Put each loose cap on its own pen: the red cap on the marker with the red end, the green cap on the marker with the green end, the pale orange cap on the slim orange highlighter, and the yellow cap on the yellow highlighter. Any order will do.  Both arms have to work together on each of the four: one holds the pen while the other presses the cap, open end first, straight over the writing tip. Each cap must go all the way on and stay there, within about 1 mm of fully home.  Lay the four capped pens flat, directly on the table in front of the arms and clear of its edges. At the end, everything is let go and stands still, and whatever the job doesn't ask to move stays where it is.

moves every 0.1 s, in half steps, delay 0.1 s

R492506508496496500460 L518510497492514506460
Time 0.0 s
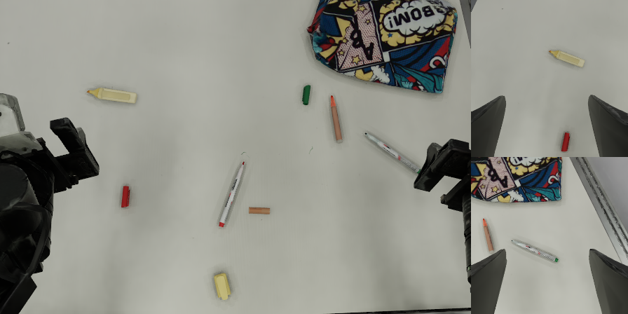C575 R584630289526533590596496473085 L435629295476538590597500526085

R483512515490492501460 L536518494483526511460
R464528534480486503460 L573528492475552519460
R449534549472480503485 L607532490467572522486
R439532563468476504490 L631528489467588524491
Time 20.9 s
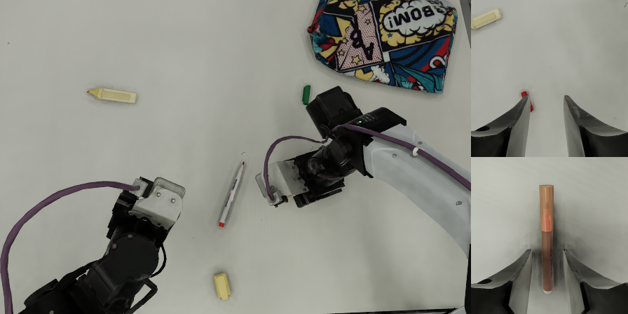C575 R536685286459589482461501592032 L465658279513554583592525470032

R505502490496500498500 L412608495450444463500
R507490484492500496500 L433600484457458476500
R507464486494496494500 L461582472467476488500
R507440488496494492500 L478568467472486497500
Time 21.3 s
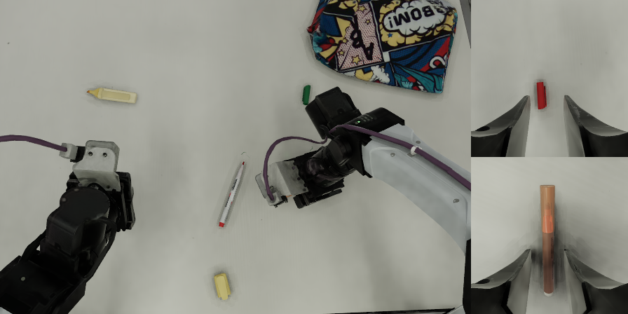C575 R536686286460590481461502592033 L452666284503564577600501495032

R482426499509476484500 L482560467476492503500
R458418508521460479500 L478558469478492507500
R424428504531438474500 L476558469478492509500
R402444493536422470500 L476556469480492509500
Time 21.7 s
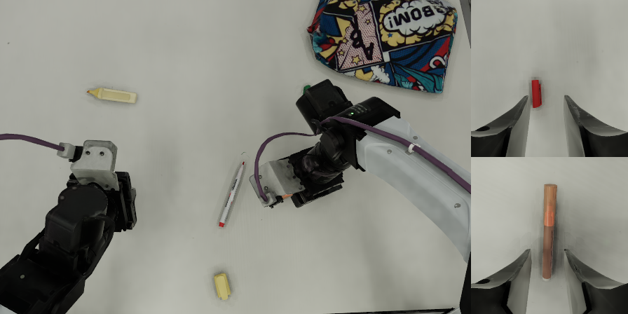C575 R533679286468593480453503588033 L452667283505566575600497495032

R396468489536416466500 L475552471480492509500
R396490489536416464500 L481536477486494507500
R400504489534420466500 L487516489494496506500
R401508487534424470500 L492504496
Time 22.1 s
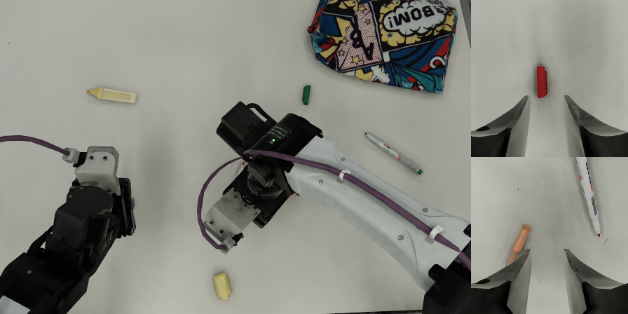C575 R514675283488598487421498562033 L450674280502572569600499498032

R423504488527440477500 L494500500
R442498491521456485500 L496498500
R474490499513474491500 L500496502
R488482507510486497500
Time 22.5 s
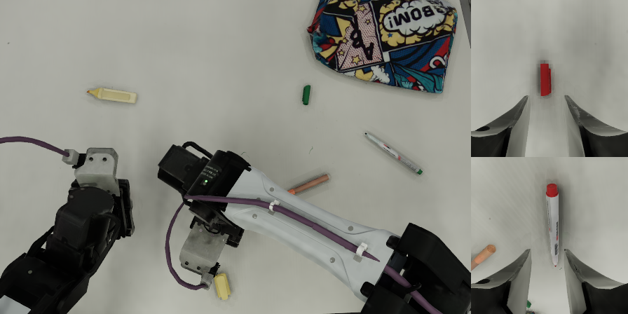C575 R501679279500600497407502536033 L449674279500572569600501499032

R495480510506492498500 L502496502
R496480508504494498500 L502496502
R496480506504494498500 L502496502
R494480506504494500500 L502496502
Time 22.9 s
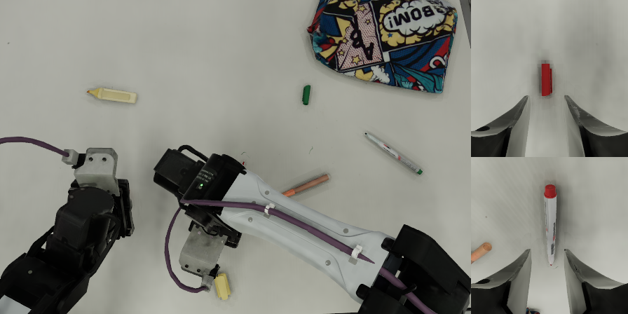C575 R501679280502600499406502534033 L449674280500572569600501499032

R496484504
R500490502 L502496502
R500494500
R498494500
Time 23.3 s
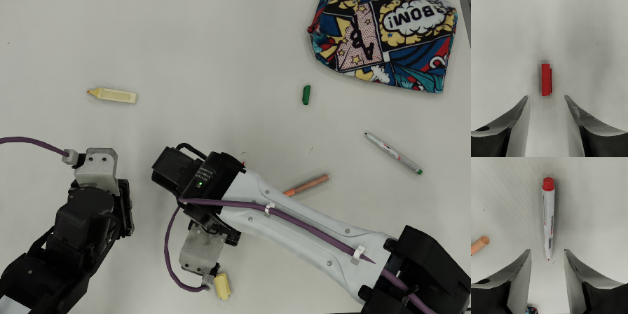C575 R500678281502600500405502532033 L449674280500572569600501499032

R498496500
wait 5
R496504502 L505500510504500498500
R492510506502502504500 L509500522508502496500
R492528504 L506516530508500496500
R492544504502504504500 L504534534506500496500
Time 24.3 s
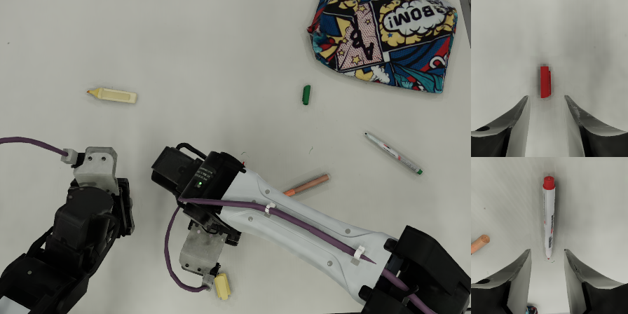C575 R500677281502600500405502532033 L449673281500571571600500499032

R496556498500504500500 L499556526498500500500
R506566494498504496500 L495560516
R508564492496504496500 L499546510498502500500
R510560493496504494500 L502534506
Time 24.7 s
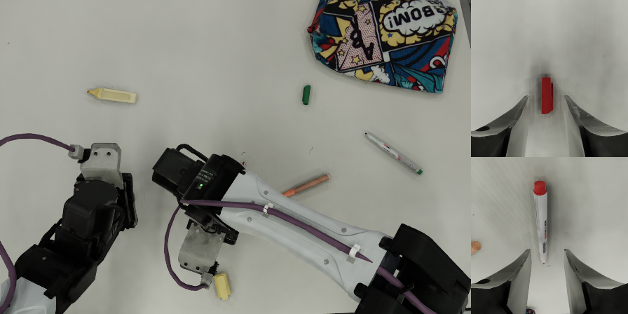C575 R499681281500600501405499532033 L448681283499572570600501500032

R508550492496504494500 L504522504500502498500
R508542492496504496500 L502520502
R508538492496504496500 L500516500
R510534493496504496500 L500516498
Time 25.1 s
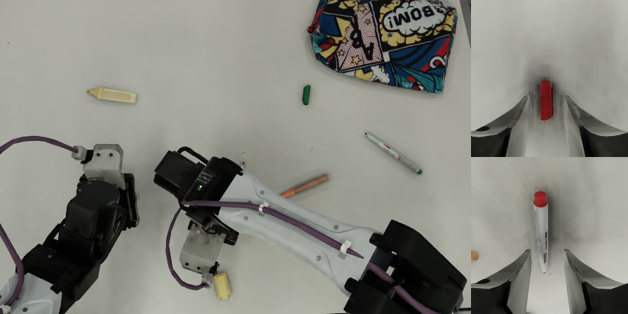C575 R499684281500600501405500532033 L449683284500571570600500500032

R510532493496504496500 L498514498
R510532493496504494500 L500514498
R511532491496504494500 L500516496
R510530493496504496500 L498516496
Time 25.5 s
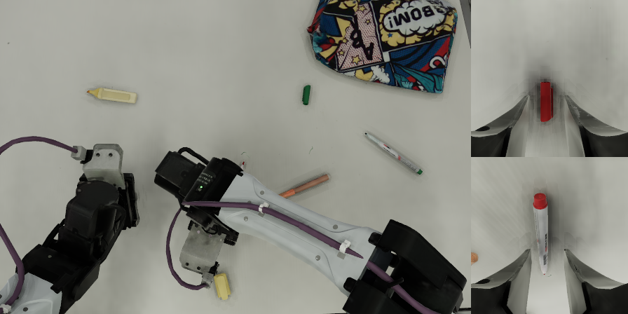C575 R499685281500600501405500532033 L449683284500571571600500500032

R508522494 L498514496
R502508498 L498508498
R500506498
R500506498 L500504498
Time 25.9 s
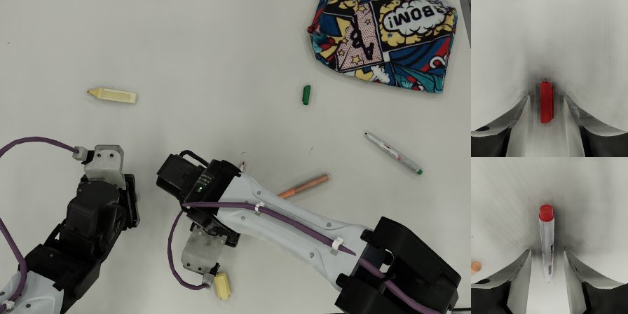C575 R500687281502600500406502534033 L449684284500571570600500500032

R502506498 L500502496
R502506498 L500502496
R502506498 L498502496
R500506498 L498502496
R500506498 L498502496
R500506498 L498502496
R502506498 L498502496
R502506498 L500502496
R502506498500500500467 L498502496498500502467
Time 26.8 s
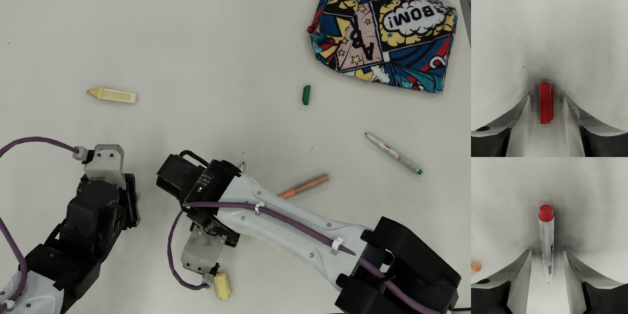C575 R500687281502600500406502534033 L449684284501571570600500499032

R500506498500500500467 L498502496498500502467
R506506494498500498479 L498502496498500502478
R513506491496500494492 L498502496498500502488
R513506491496500494492 L498502496498500502488
